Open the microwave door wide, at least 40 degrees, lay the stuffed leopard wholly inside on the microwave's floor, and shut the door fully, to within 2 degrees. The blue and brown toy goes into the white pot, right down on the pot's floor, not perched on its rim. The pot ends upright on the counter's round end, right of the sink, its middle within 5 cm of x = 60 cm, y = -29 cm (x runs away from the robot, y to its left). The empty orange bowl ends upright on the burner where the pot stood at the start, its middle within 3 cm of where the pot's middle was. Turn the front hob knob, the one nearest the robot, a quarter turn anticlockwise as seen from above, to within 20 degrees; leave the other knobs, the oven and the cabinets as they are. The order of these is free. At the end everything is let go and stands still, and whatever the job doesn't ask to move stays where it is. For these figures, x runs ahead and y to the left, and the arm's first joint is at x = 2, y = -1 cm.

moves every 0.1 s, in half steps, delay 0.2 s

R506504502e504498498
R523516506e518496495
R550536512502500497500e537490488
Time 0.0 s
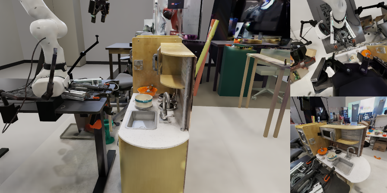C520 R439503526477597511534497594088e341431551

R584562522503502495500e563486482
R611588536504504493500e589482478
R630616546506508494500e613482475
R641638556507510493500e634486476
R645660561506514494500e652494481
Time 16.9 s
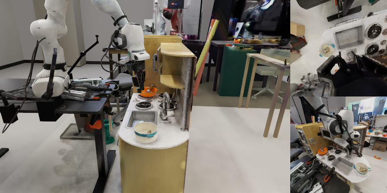C520 R498588503510599499530498595044e413445539

R506452559494502494500
R506448567496500492500
R507456555497502493500
R507454558497502493500
R507452558496502492500
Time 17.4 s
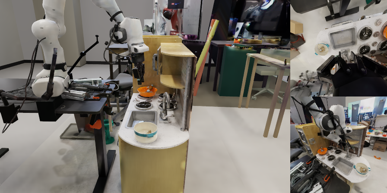C520 R497581517513599498526498596044e406440544

R509448566496500492500
R508456556497502493500
R509452559497502493500
R509450559497502493500
R510446567496502492500
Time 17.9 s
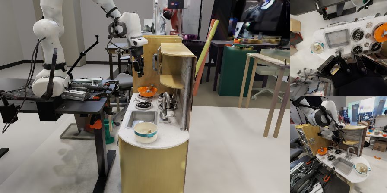C520 R497574530516599498523498597044e399436548

R509454554497502493500
R507454558497502493500
R508452560499502494500
R509448569497502493500
R508454556
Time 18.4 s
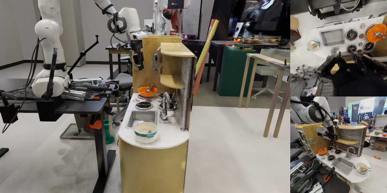C520 R497567543520598497520499598044e392433550

R514456562498502496500
R519456565
R525454574498502496500
R526460558
R550468551497502498500
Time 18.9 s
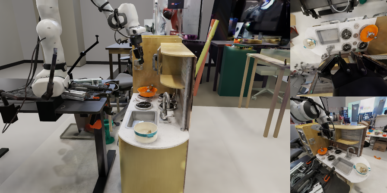C520 R498560556524597497517499599044e387431551

R569478541497502498500
R581484537
R583494534496504499500
R572502526496506499500
R569504515497506501500
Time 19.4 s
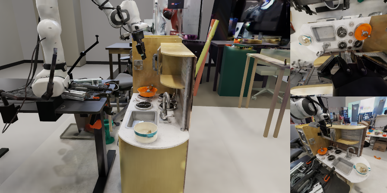C520 R503555566527596498514498599044e387431553

R565504507496506502500
R564502502496506502500
R559502501497506501500
R557502502499506502500
R553502500499506502500
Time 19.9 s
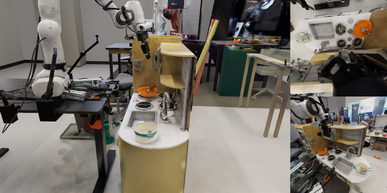C520 R509555569528596497513499599044e392433555

R553502500499506502500
R552502498499506502500
R544502498499506502500
R540504498499506504500
R533504498499506504500
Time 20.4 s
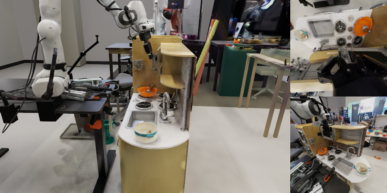C520 R514555569529596497513499599044e395434556

R533502498501506503500
R530502498501506503500
R529502500501506503500
R528500502
R524498504
